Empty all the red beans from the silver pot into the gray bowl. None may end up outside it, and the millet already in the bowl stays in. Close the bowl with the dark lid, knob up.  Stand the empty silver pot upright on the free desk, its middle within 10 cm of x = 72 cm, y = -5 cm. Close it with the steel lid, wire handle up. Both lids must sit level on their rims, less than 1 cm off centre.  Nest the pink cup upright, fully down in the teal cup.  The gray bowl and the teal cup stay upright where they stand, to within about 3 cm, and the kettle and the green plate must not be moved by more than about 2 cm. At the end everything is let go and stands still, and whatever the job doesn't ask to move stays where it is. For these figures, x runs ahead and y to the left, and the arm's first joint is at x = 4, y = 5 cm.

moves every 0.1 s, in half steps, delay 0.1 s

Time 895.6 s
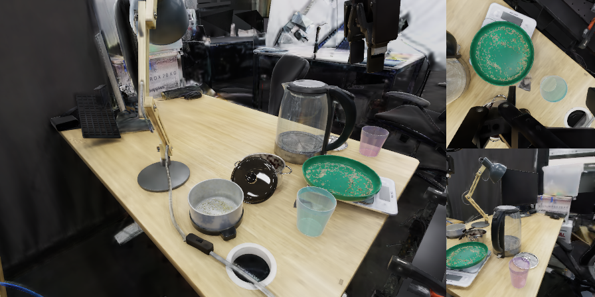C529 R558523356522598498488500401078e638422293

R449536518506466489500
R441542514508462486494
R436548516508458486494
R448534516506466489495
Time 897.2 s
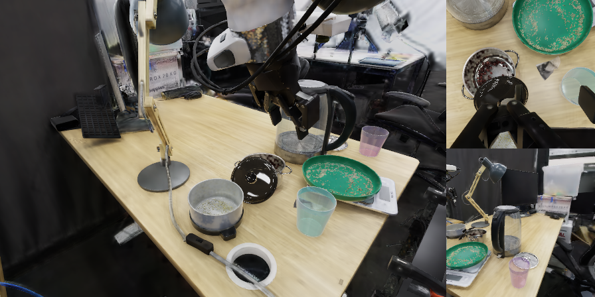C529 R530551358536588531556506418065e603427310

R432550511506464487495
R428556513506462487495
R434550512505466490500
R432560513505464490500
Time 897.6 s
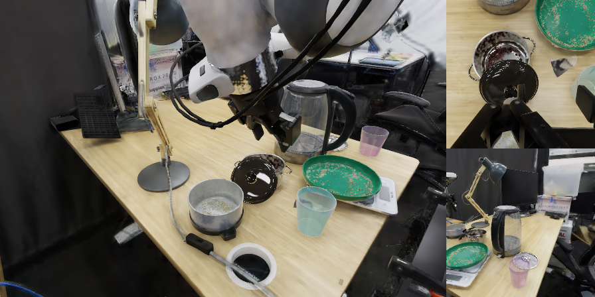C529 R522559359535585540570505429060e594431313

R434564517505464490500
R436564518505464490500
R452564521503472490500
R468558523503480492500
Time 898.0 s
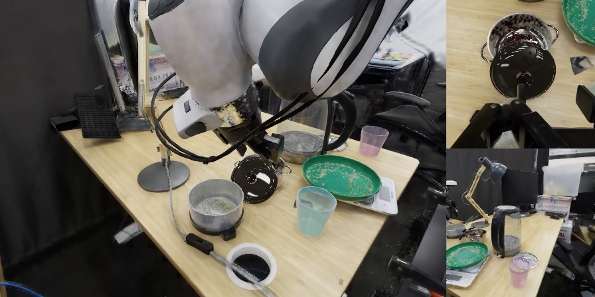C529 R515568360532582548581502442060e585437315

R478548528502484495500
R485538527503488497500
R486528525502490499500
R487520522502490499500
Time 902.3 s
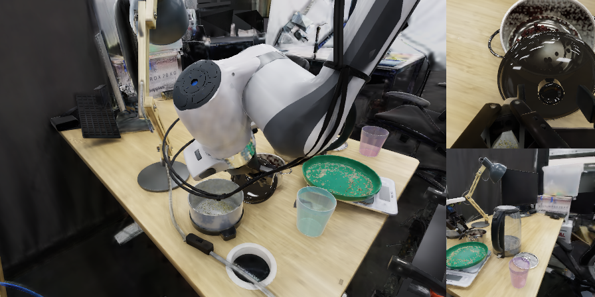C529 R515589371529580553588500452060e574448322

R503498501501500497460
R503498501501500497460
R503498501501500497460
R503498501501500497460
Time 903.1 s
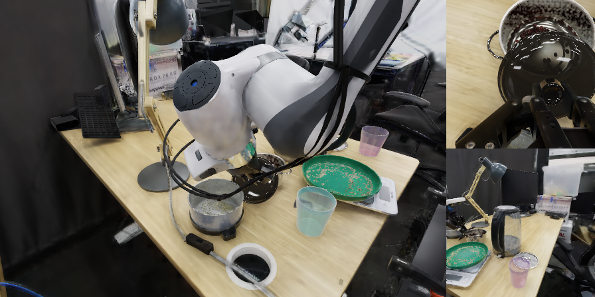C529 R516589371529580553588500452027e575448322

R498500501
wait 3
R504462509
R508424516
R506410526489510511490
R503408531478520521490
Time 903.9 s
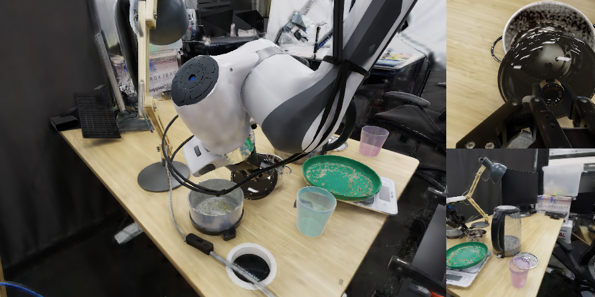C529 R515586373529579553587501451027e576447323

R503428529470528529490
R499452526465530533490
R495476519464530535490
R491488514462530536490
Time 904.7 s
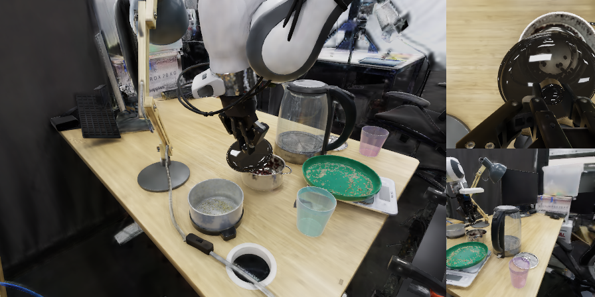C529 R513575384516597520567504426027e588440331

R444492571474526533490
R437500580478520528490
R431508582481516524490
R439512560486512518490
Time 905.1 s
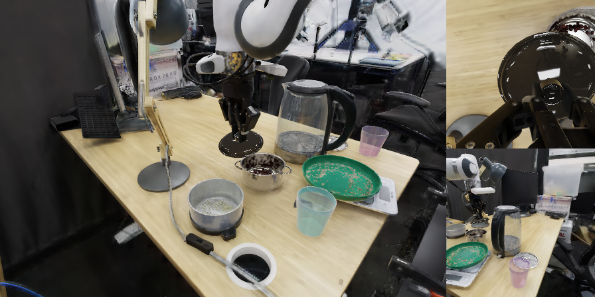C529 R508572394504600507555503417027e590443338

R440512562486510514490
R439510564487508511490
R436506574487508511490
R445504564489506511490
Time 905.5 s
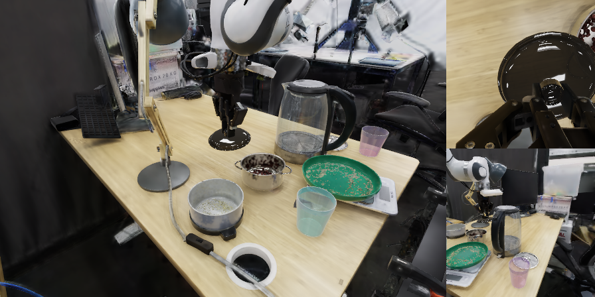C529 R501573404498600502551503414027e588450345

R454532552490506508490
R460560541490506508490
R467560526492504507490
R476572511492502507490
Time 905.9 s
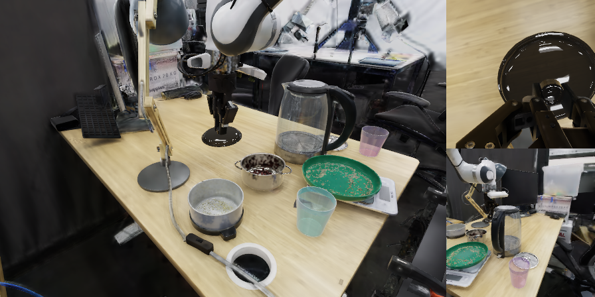C529 R496577412495600499548501412027e585457350

R483570500496500506490
R486564497498500505490
R487544499498500507490
R487536499500500506490
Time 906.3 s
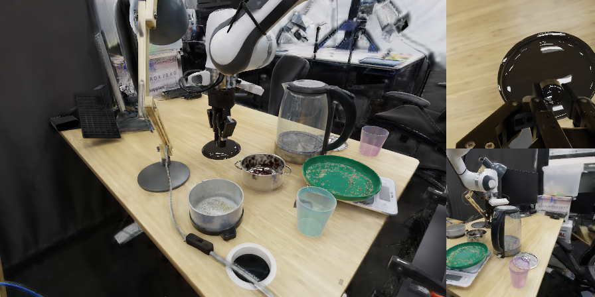C529 R496588412495600496547498412027e583464353

R487530501500500506490
R487528501502500506490
R487528501502500506490
R487526501502500506490
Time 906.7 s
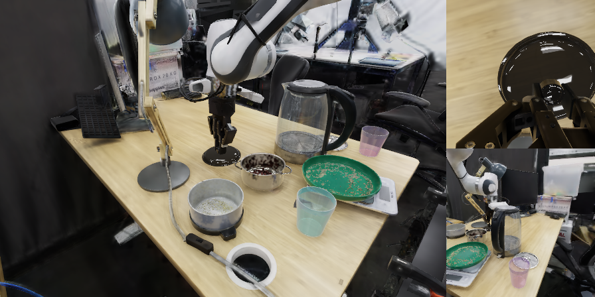C529 R496592411495600495547498412027e582467354

R490524502502500506490
R490522502504500505490
R490522502504500505490
R491518504
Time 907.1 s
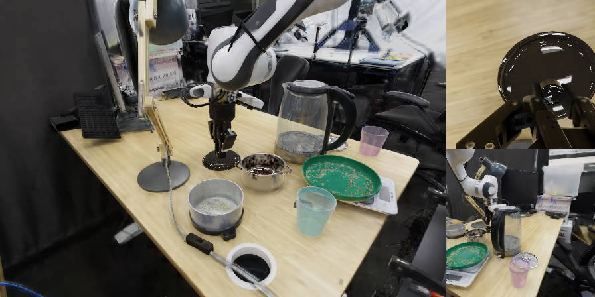C529 R496596410494600495547498412027e582468355

R491514504
R491508505
R491504505
R491502505
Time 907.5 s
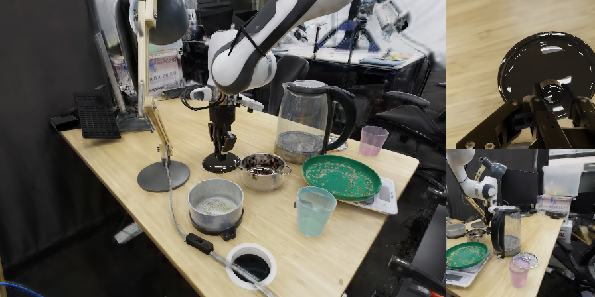C529 R495597410494600495547498412027e581469355

R491502505
R495504504
R499504503
hold
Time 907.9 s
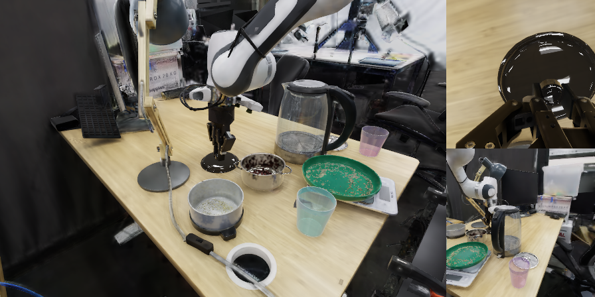C529 R494598411493600496547500412027e581469355

hold
hold
hold
hold
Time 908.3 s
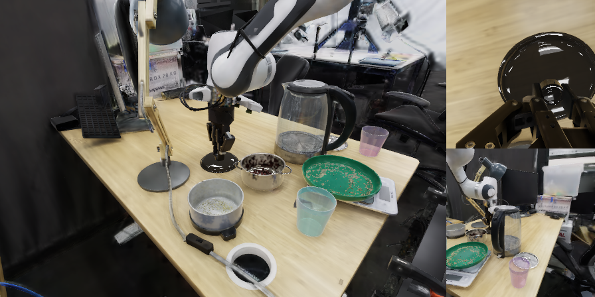C529 R494598411493600497547501412027e580469355

R504500499500500500523
R504500499500500500523
R504500499500500500523
R501498497500500500516
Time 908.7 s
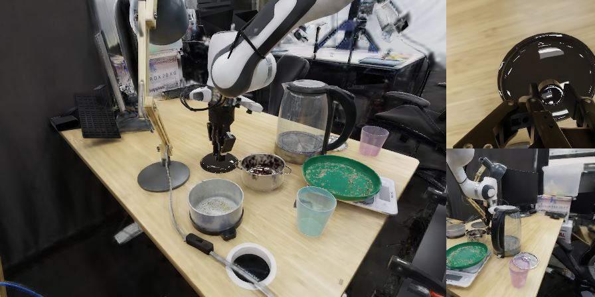C529 R494598411493600497547501412038e580469355

R497496499500498500508
R497494499
R497494499
R497494499
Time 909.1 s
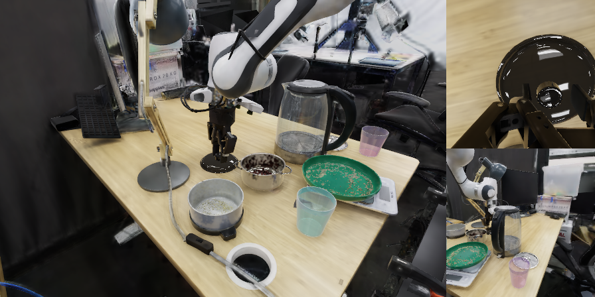C529 R495599411493600497547501412050e580469355

R497494499
R498494501
R498494501
R498496501
R511452496500502496500
R522408490502502493500
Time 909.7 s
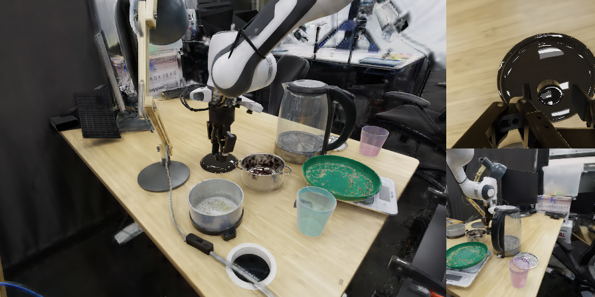C529 R494598411492600497547501412050e581468354

R562386472505504481500
R604382452510506470500
R623404440513506463500
R626426439517508459500
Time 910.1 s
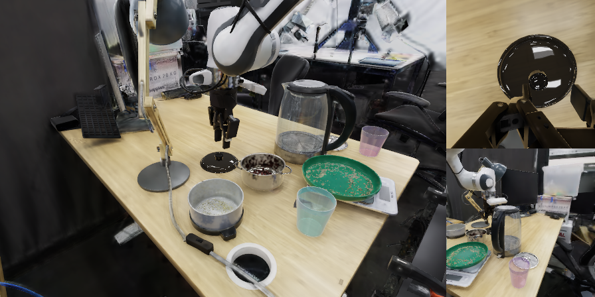C529 R499584409498600500548500412050e583459349

R621444441517508461500
R610462441520510456500
R601474440523510453500
R585486437525510448493
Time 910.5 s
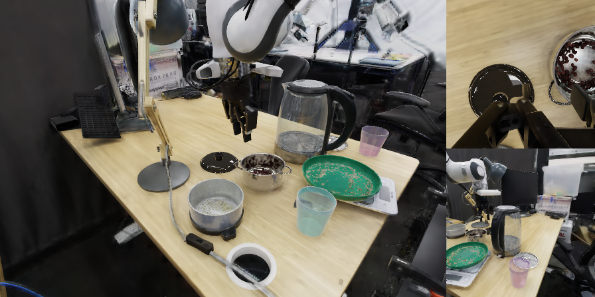C529 R513575400517598507546498411050e585447339

R569496439529510446493
R553506443529510446490
R545512449531510447495
R535520457531510447493
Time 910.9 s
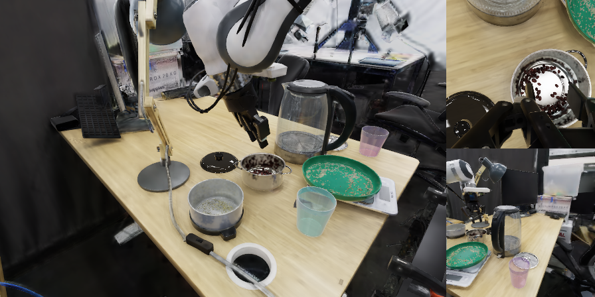C529 R523574389542589516542496409041e581446332

R528526466531508447500
R514524486524508461500
R510524494520506473500
R511518502516506481500
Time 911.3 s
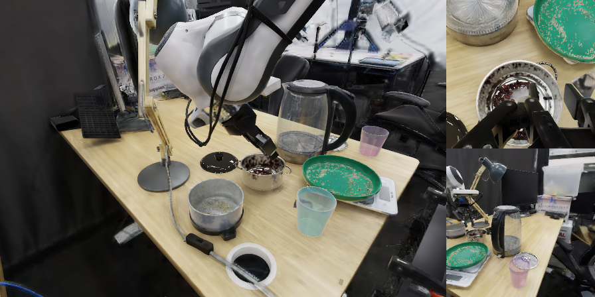C529 R528577379561575523539496408036e573451327

R516512502515504483500
R515508501514504486500
R513506499514504486500
R511506500513502489500
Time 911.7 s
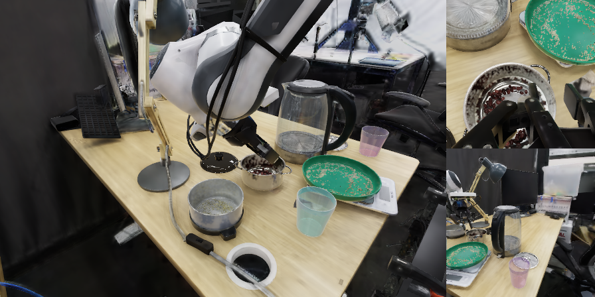C529 R530579377567571524537496407036e570454326

R509508501513502489500
R509508501513502489500
R510508503513502489500
R507506506512502491500
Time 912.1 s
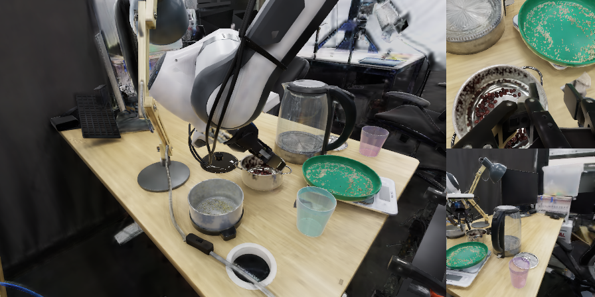C529 R532580375569568525537496407036e569455325

R502502510510502494500
R501500515509502496500
R499498515509502496500
R499498515509502496500
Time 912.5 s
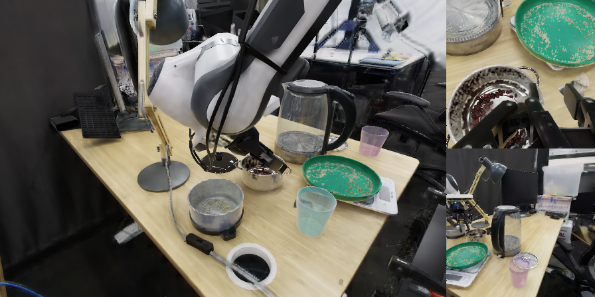C529 R532581374570567525537497407036e568456325

R499498515509500496500
R498500511507500497500
R498502507505500496500
R499504503
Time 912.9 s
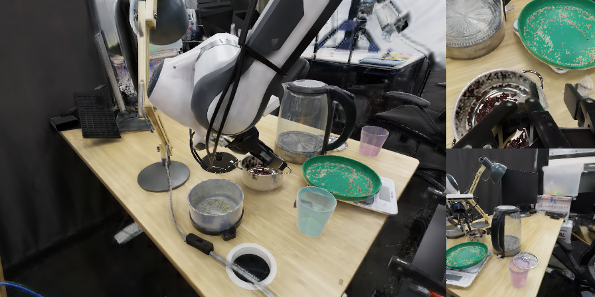C529 R532581375571565527536499407036e568457325

R499504503
hold
hold
hold
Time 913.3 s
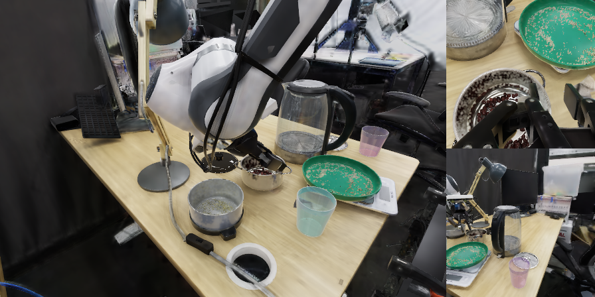C529 R532581376572564528536500407036e567458325

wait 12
R501514497
R501528497
R499538498
R499544498
R496546500
R490544502
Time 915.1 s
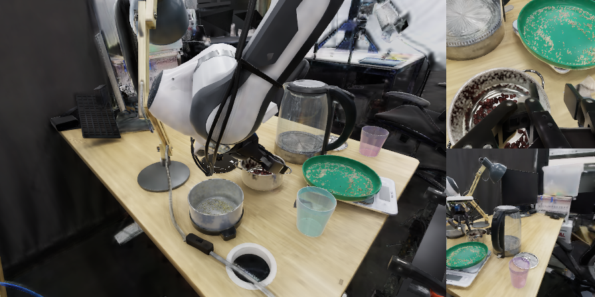C529 R533584375573563527536499407036e566459325

R486542503
R484540504502500506500
R484540504502500506500
R484536504502500506500
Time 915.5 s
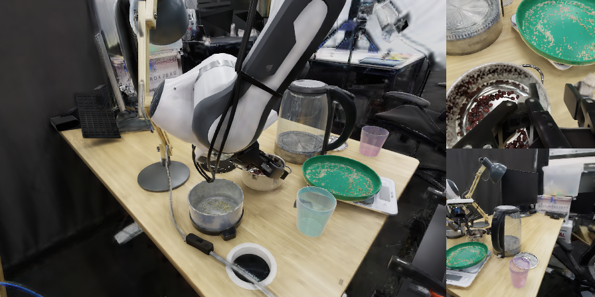C529 R534587375573563527537498407036e565461326

R485530506504502505500
R485526506504502505500
R485522506504502505500
R487520505
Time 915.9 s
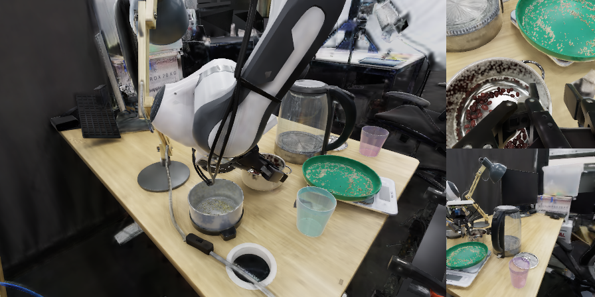C529 R534589375573563527536498407036e565462326

R487518505
R487518505
R489518504
R493514505
